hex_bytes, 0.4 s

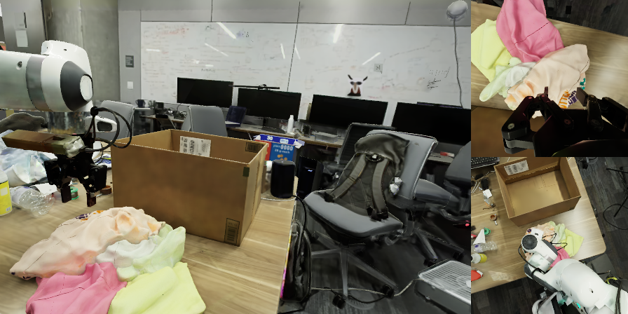R -354 275 518, 1 100 0, -99 1 14, 59. Camera 436, 2 25 97, 100 -9 0

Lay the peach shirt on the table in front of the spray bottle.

80E810A098008008004BD
